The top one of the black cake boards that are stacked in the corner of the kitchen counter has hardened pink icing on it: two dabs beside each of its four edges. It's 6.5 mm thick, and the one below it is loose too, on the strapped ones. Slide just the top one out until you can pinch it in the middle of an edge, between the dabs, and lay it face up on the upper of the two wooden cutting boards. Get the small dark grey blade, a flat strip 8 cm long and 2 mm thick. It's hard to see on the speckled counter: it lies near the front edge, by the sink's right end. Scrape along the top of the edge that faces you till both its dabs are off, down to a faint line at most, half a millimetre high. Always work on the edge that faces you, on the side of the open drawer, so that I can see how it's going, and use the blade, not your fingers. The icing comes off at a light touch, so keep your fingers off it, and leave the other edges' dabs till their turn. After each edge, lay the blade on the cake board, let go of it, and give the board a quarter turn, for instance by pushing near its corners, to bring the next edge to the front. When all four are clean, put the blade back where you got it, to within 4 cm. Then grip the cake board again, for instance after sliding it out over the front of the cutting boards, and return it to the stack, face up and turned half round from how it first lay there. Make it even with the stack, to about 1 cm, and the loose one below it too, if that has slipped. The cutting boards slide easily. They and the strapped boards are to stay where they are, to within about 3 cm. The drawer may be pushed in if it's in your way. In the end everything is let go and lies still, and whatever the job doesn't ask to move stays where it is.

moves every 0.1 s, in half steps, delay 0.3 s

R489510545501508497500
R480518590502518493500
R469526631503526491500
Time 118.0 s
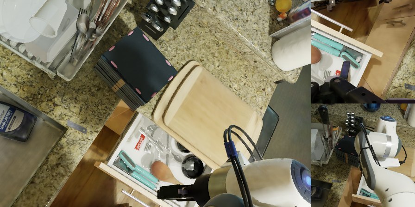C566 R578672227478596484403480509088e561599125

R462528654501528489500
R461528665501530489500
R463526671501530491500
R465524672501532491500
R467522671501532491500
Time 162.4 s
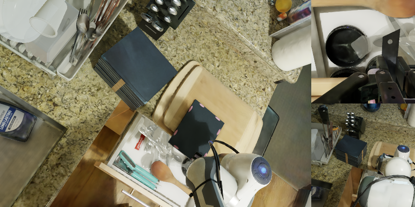C566 R632737243503600500419502559017e571602169

R478508505508494500490
R476506510508496500490
R478506511508496500490
R476506512508498500490
R474506512508498500490
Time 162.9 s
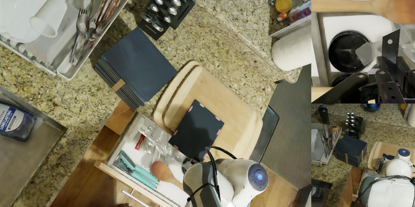C566 R632740240504600501418502557017e571602168

R476506512508498500490
R476506512508500500490
R475506514508500500490
R478506511506502500490
R481506508506502500490
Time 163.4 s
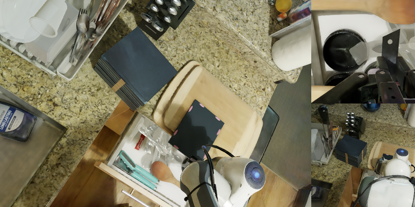C566 R630740242504600501417502556017e571602169

R485506505506502500490
R487506504506502500490
R487506504506502500490
R487506504506502500490
R489504504506500500490
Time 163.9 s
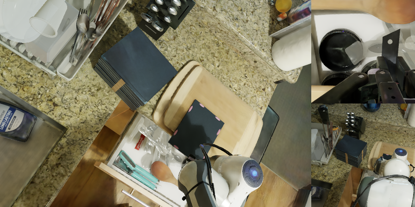C566 R629740243504600501417502556017e571602169

R492502500
R496500499
R497498499
R497496499
R497496497
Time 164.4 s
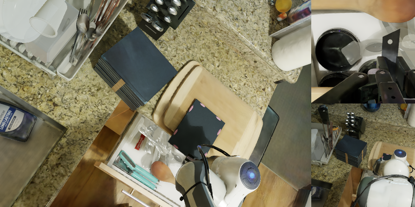C566 R627741243504600504418501557017e570602169

R497496497
R499498496
R499498498
hold
hold
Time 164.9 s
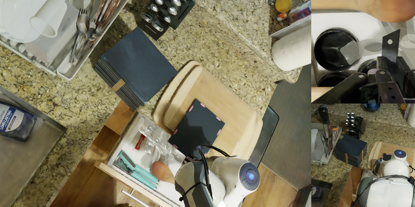C566 R627741243504600505417501556017e570601168

R496498501
R493494504
R485488511
R476482518
R457482530
R447484537
R455488531
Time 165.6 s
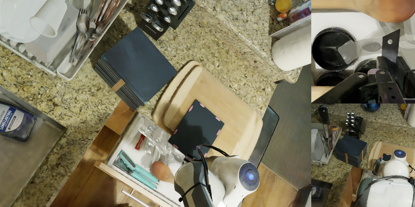C566 R626740244504600505417500555017e570601168

R460496527
R467502521496504499490
R479502515496504499490
R481504514496504499490
R483506514495504497490
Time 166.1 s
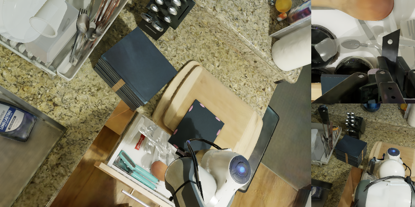C566 R617739250503600507416499555017e568601168

R489506512495506497490
R487510512495506497490
R489510512495504497490
R493510511495504497490
R493510513495504497490
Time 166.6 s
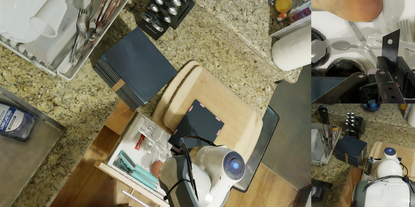C566 R613739252502600507416498555017e567601168

R493510513495504497490
R492508515495504497490
R491508518497504497490
R494506514497504497490
R500506513497504497490
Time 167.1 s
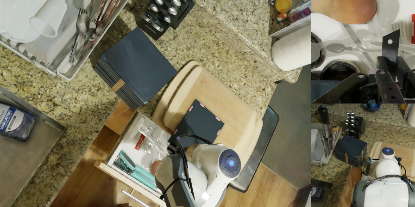C566 R610740253502600506416498555017e567601169

R505506511497504497490
R507506510497504497490
R507506510497504497490
R507506510497504497490
R509506510
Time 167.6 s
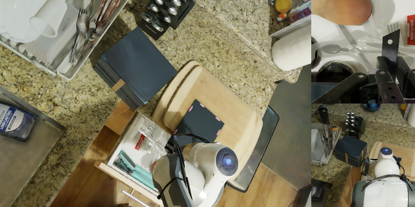C566 R608740254502600506416498555017e566601169

R511504509
R511502507
R509500503
R508500500
R505500496
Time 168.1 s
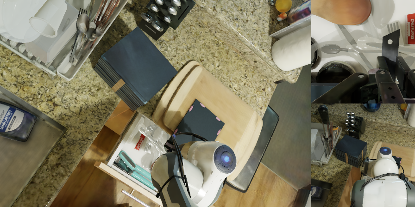C566 R608741255503600505417500556017e566602170

R503500495
R501500496
R499500496
R497500497
R497500497
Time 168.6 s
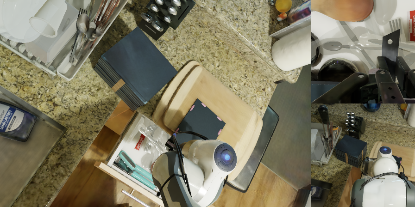C566 R609741256504600505417500556017e566602171

R497500497
R497500497
R497500497
R497500497
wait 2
R494496500
R489492504
R482476510
R477462513
R505440530499508503490
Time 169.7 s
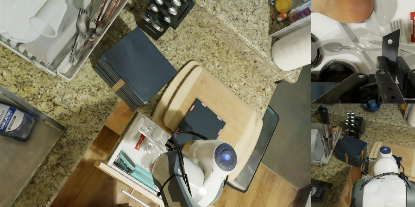C566 R609741255504600504417501556017e566602171

R539424544499516504490
R567420553499522504490
R584424556497524505490
R574444548497520505490
R558464545499516504490
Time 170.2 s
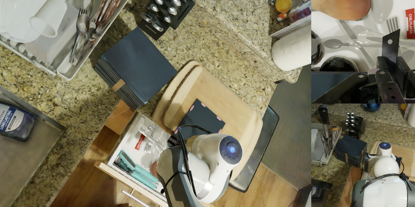C566 R612733259503600502420501560017e567602170

R532486536501512502490
R513498529501508502490
R501502523501506504490
R498500520
R497498518505504503490
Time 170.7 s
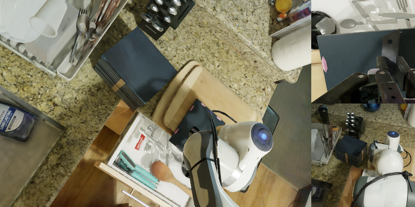C566 R622725263502600499425502566017e568603172

R497496518505504503490
R498498515
R499498511
R500500506
hold
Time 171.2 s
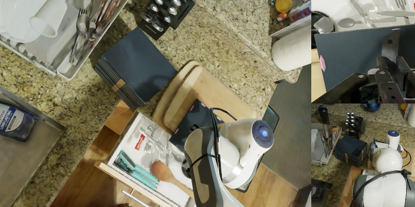C566 R623725264501600499426501567017e568603174

hold
hold
hold
hold
hold
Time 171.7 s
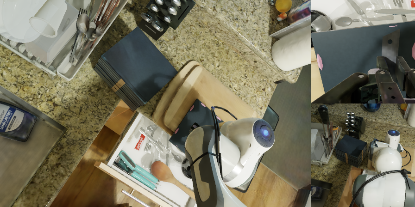C566 R622725265500600500427500568017e568604175

R533516532
R568530563
R599544591
R619556606497502499490
R627564611
R623566613494502502490
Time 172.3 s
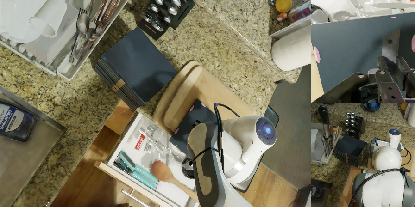C566 R628726271500600502427499568017e570608181

R587558586
R555548556
R526538530
R509526514
R502512506
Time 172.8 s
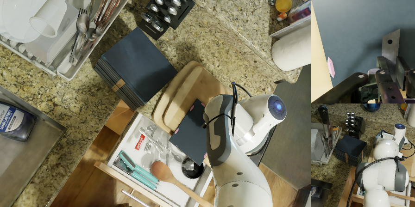C566 R647736287503600501428501569017e576621199

R501504502
hold
hold
hold
R499500496
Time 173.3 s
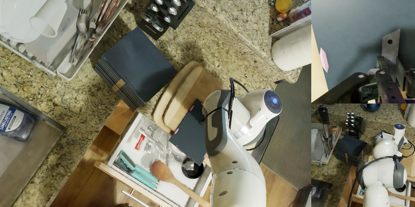C566 R648740290503600500428502569017e578626203

R501500496
hold
R499500498500500500515
R498500501500500500515
R496500501499500498515
